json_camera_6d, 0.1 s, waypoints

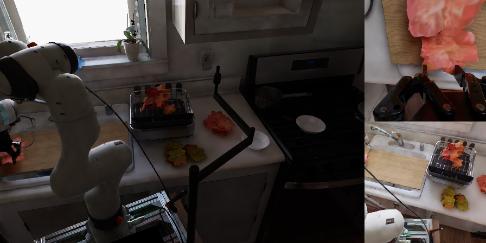R -743 174 1162, -4 87 49, 97 -8 24, 52. Camera 936, 1 -79 -61
{"arm": {"position": [-0.743, 0.174, 1.162], "rotation": [-0.246, -0.482, 0.841, 0.968, -0.082, 0.236], "gripper": 0.052}}

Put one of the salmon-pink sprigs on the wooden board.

{"arm": {"position": [-0.752, 0.192, 1.170], "rotation": [-0.247, -0.486, 0.839, 0.968, -0.073, 0.242], "gripper": 0.041}}
